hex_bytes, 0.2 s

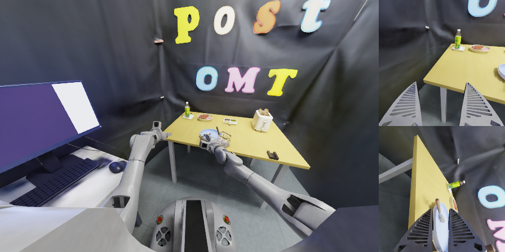R 122 502 756, -21 25 94, 25 -92 30, 41. L -212 456 755, -1 44 90, 100 2 0, 119. Base. Camera 588, 0 46 89, 100 0 0

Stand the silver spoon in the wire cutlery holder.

7FB7CB8588168037A5A56800800800800800800031800800800
